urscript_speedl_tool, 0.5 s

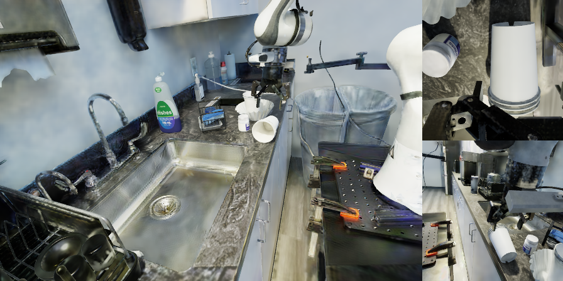R 184 322 787, -15 97 -17, 85 4 -53, 88. Camera 431, -7 48 88, 99 14 0

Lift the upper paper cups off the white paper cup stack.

speedl(in_tool([0.001, 0.001, 0.011, -0.09, -0.07, -0.08]), a=5)
rq_move(0)
